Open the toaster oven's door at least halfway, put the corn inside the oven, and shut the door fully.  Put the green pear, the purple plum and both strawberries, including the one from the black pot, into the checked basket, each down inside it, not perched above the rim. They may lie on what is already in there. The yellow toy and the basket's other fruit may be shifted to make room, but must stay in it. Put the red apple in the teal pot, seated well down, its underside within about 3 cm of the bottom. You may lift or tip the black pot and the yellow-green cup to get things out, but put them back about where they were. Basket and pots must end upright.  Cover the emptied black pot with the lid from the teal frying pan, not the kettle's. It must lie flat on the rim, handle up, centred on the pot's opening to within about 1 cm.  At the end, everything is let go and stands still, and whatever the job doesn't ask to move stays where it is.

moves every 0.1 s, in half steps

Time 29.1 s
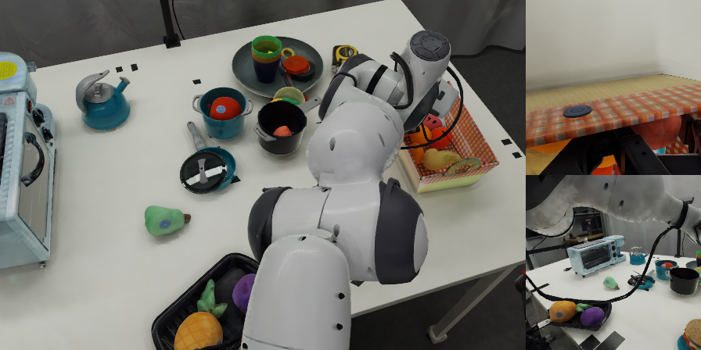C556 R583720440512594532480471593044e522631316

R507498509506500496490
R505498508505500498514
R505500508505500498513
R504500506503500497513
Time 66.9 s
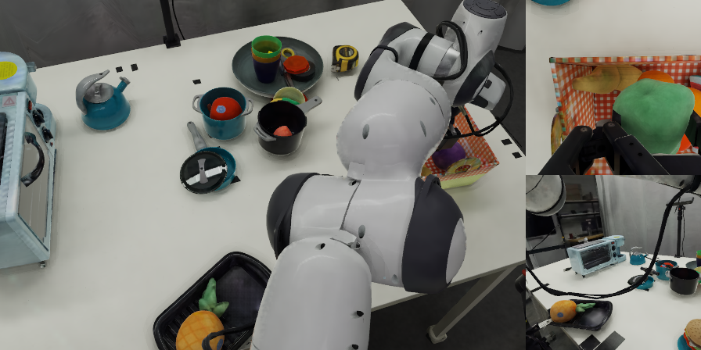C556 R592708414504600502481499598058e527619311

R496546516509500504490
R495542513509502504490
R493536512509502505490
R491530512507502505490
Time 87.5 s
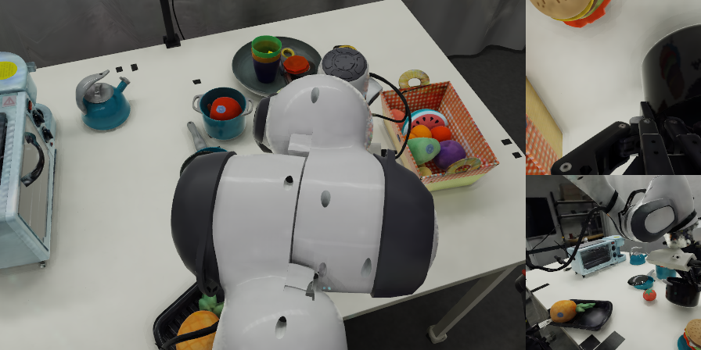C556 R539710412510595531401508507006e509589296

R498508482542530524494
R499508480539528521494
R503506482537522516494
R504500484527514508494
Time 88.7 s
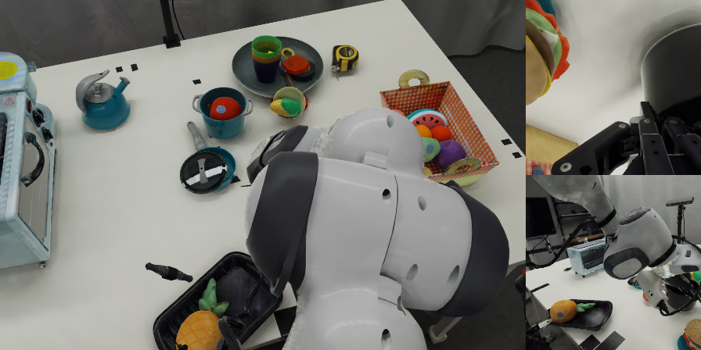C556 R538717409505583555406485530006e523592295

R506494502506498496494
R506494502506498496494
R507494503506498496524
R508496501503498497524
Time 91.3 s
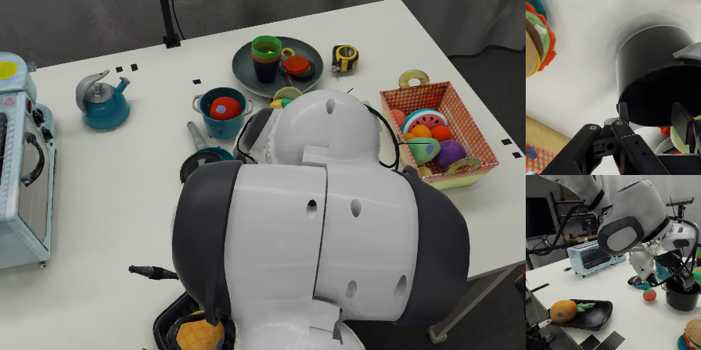C556 R529705405504589546406487532046e509582288

R401478456460518510512
R394486452451522511512
R394488454445524509519
R396480465447524506509
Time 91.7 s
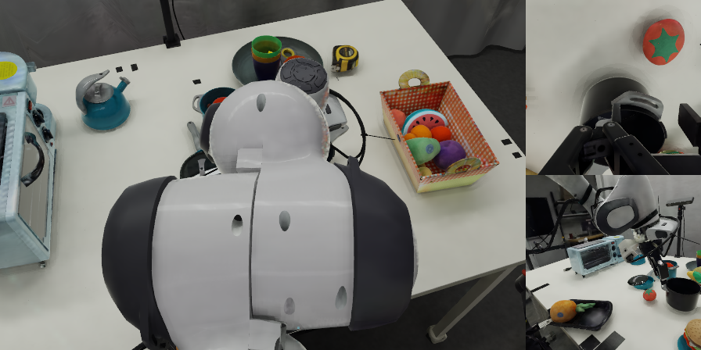C556 R511705398499597523410489542062e499580285

R414480474454522502514
R432482481460520498506
R459488489470516495507
R478494496475514493500
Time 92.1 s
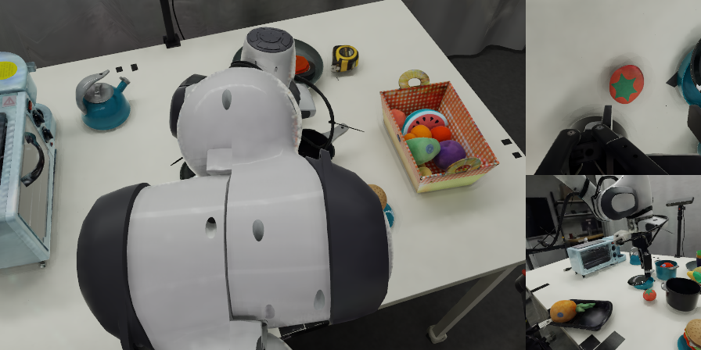C556 R497703393496600505413494549073e495580285

R497498503484512492500
R508500507488508491500
R514500508493508491500
R514498508495506490500
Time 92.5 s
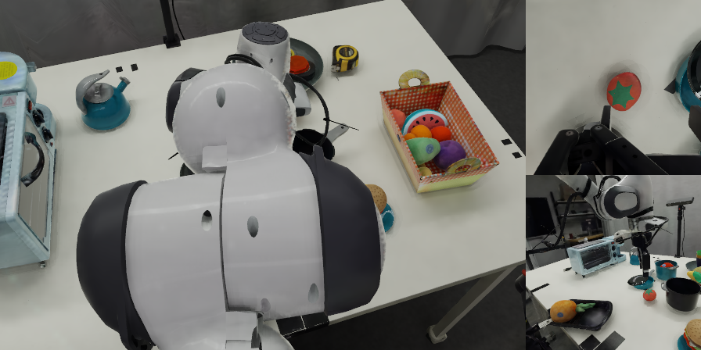C556 R496703393495600501414496551074e494581286

R513496505495506490500
R512494507495506490500
R509494505496506492500
R504496506498504495500
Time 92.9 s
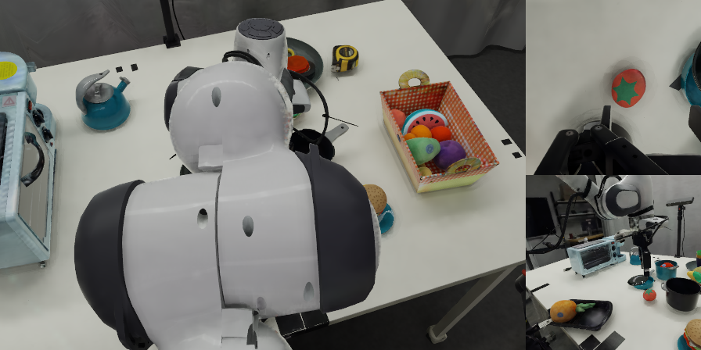C556 R497703393499600500415499552074e493581287

R503500503
hold
hold
hold
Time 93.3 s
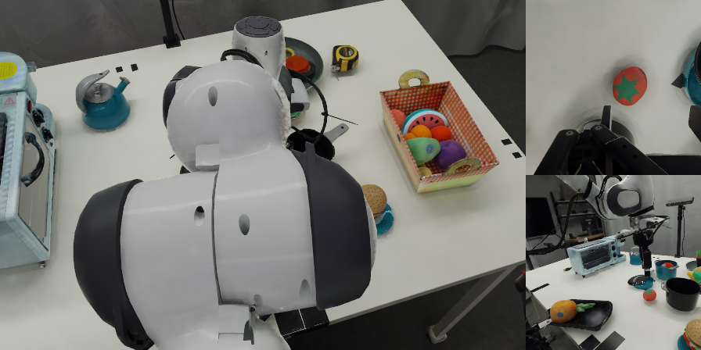C556 R498703394500600499415501553074e493582288

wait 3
R503512499499504502500
R504526500499508502500
R509554499499518502500
R513578500502526501500
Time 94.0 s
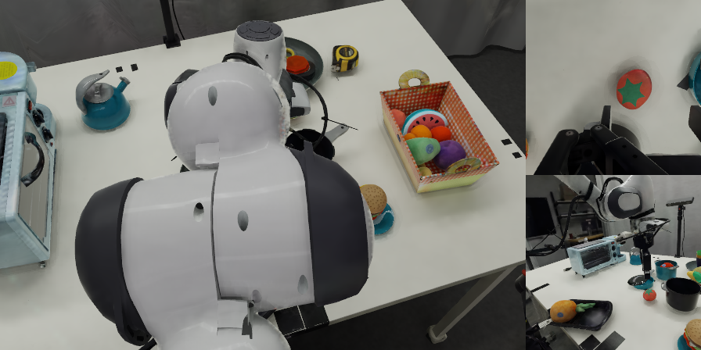C556 R499706393501600497418502557074e493583289

R511568506504522501500
R508574507505520504500
R504574506504518506500
R502554507506514507500
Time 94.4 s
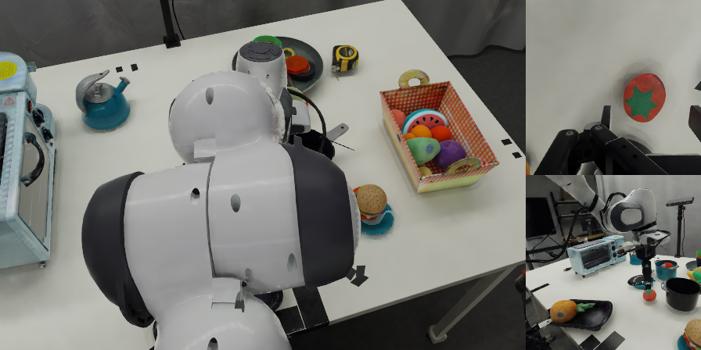C556 R500717393502600497423504564074e491587294

R502552507506510507500
R499548508506508507500
R497548507506506507500
R495536509506506507500
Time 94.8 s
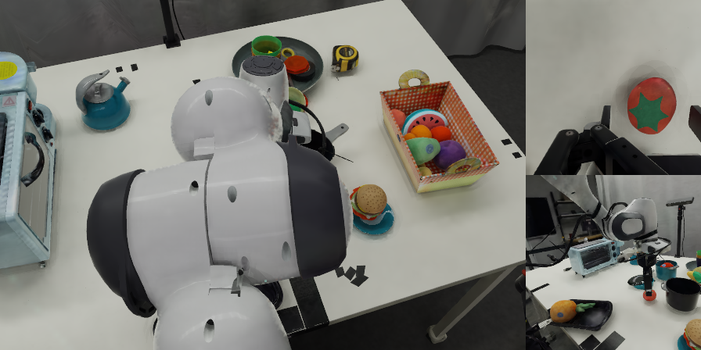C556 R501723393502600497425504566074e491590297

R493532508506504507500
R492528510506504507500
R490526509506504507500
R490526509506504507500
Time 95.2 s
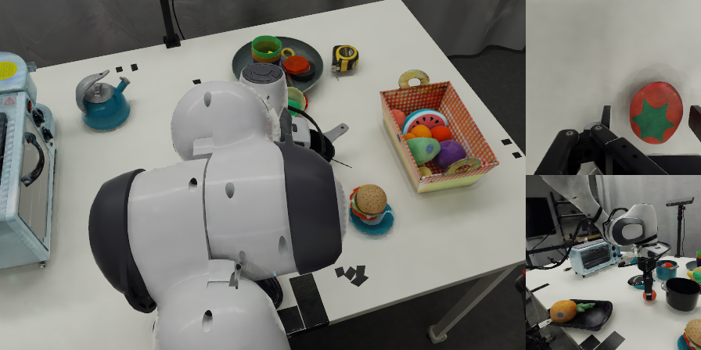C556 R502727392503600497425504566074e490592298

R492526510506504507500
R491526512506504507500
R491526512505504508500
R491522512505504508500
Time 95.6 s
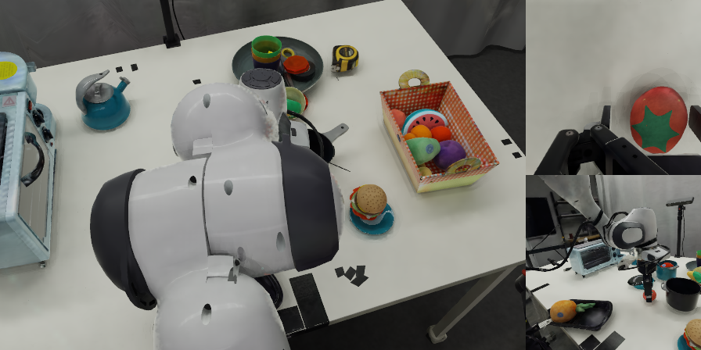C556 R501730392503600496425505566074e490593299

R491516512505504508500
R493510512506502507500
R491506512506502507500
R491506512506502507500
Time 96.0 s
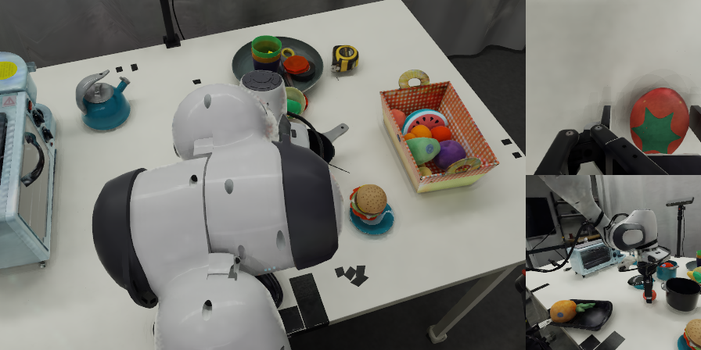C556 R501731393503600497425504566074e490594300

R492506510506502507460
R495506509506502507460
R499504504502500505460
R500502500501498503460
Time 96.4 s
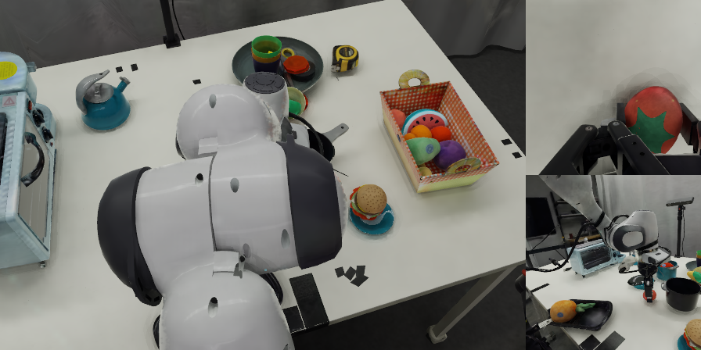C556 R501731394500600499426501568046e491595300

R501500498501498503460
R499500497500498500460
R499500497500498500460
R500500496500498500460
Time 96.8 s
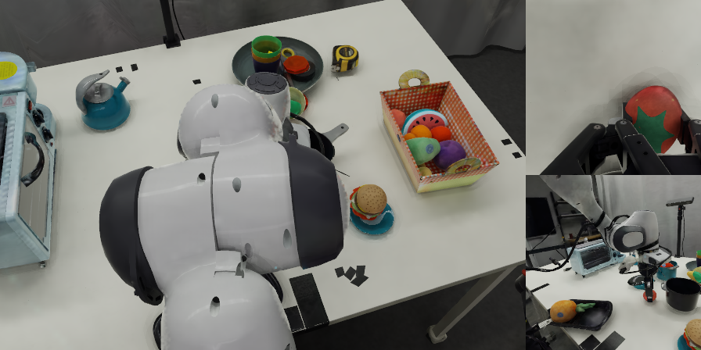C556 R501731394499600499426500567040e491595300

hold
hold
hold
hold
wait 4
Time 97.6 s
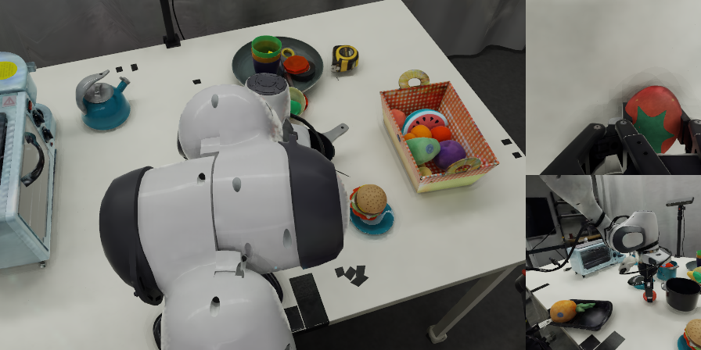C556 R501732394499600499425500567040e491594300

hold
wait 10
R499480502
R499464502
R497424501
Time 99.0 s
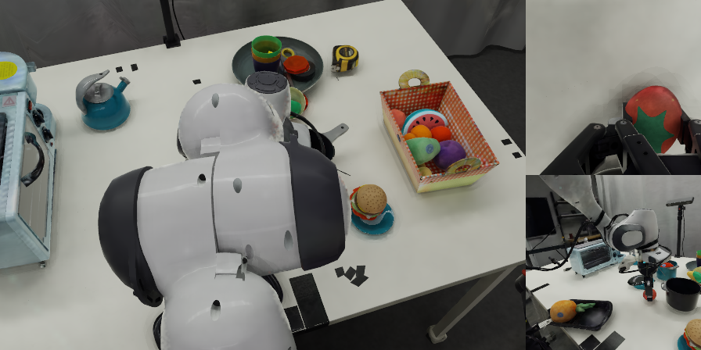C556 R500729394499600500426499567040e492593299

R500392496
R504362491
R511344489
R536344494498506493490
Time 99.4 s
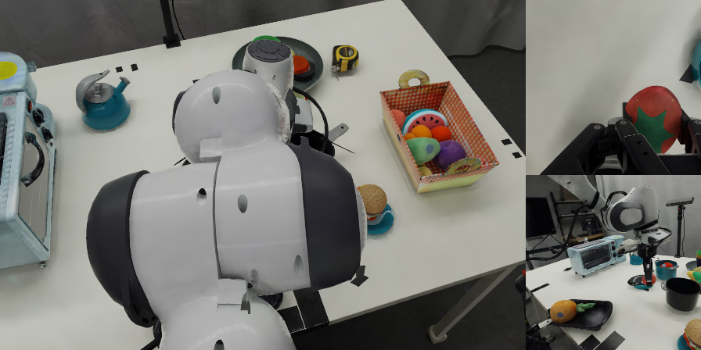C556 R499711396497600502425496566040e493586292

R561354504501512492490
R597394520504518489490
R626432535508524486490
R647472547508528484490
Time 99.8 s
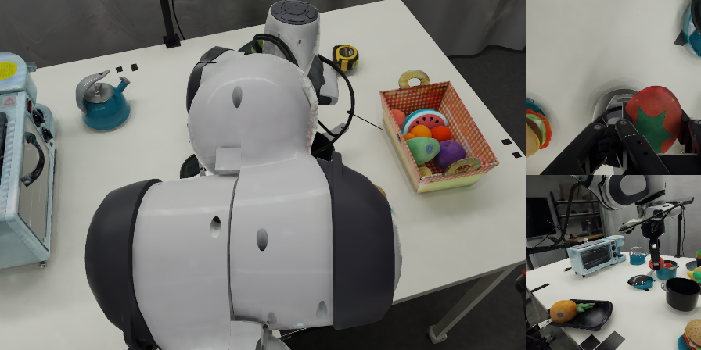C556 R511693398498600507429494570040e497580285

R656498557510530485490
R657510570513530483490
R658518579515530484490
R654520584516530487490
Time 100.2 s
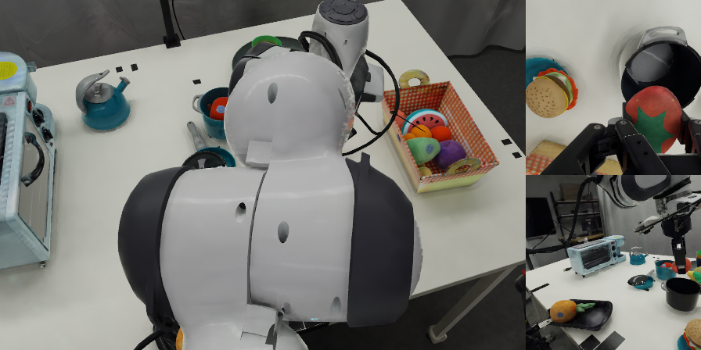C556 R533692404504599514438491578040e501582288

R653520587517532489490
R650518589519532490490
R652518591520530493490
R650518591520530493490
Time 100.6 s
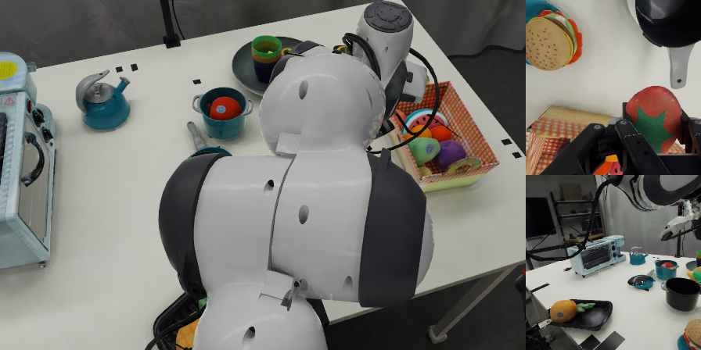C556 R555693413510597523449485585040e506588295

R652518591522530493490
R652520591521528495490
R649520592521528495490
R647522592520526497490
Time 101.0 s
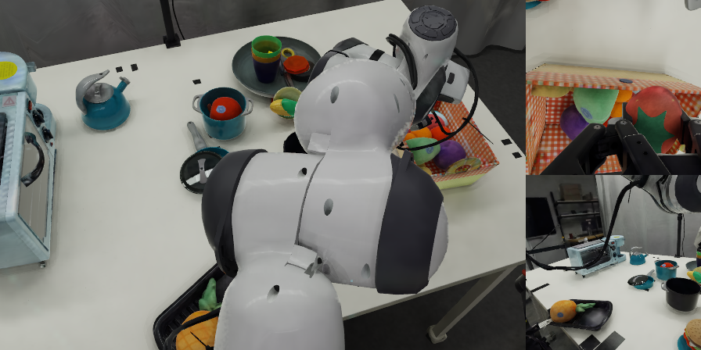C556 R578694421516594532460477589040e514597302

R642522594522526498490
R631524590522524500490
R621524586522522500490
R601522579519518501490
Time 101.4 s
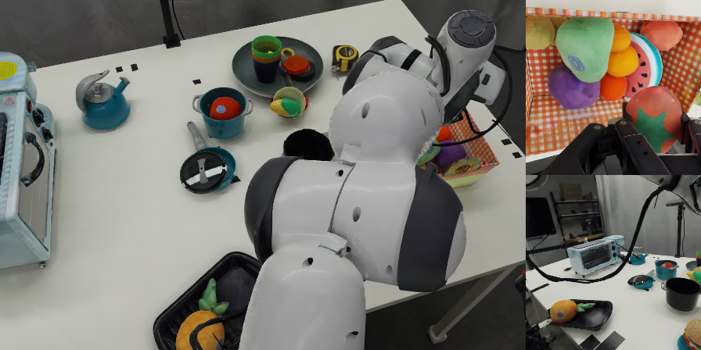C556 R597695429520590539470468590040e522608307

R588522574517516500490
R566520563513514500490
R552518556510512502490
R528518545507508503490
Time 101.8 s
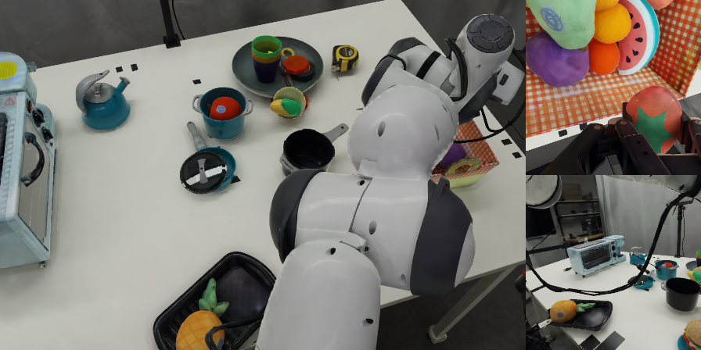C556 R608695435523587543474463589040e528617310

R513518535505504504490
R502516524
R499514521
R498514516
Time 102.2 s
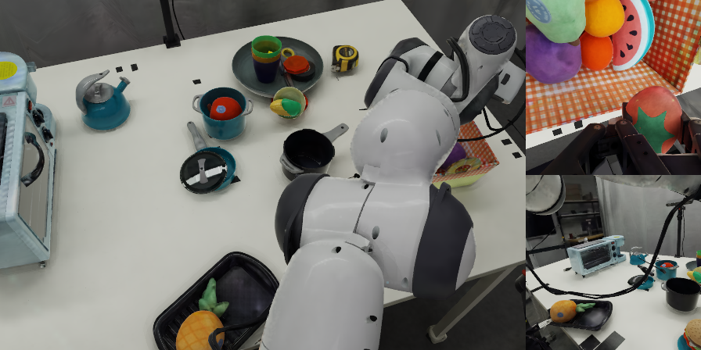C556 R609696436523586544475461589040e530620310

R497516514
R500512513
R501502513
R500492513
